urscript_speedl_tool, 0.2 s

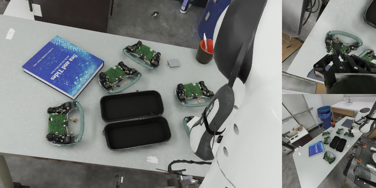R 412 813 409, 20 97 16, -63 0 78, 18. Camera 888, 15 82 55, 98 -18 0

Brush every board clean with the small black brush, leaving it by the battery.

speedl(in_tool([-0.063, -0.001, -0.052, 0.07, 0.00, 0.27]), a=5)
rq_move(255)
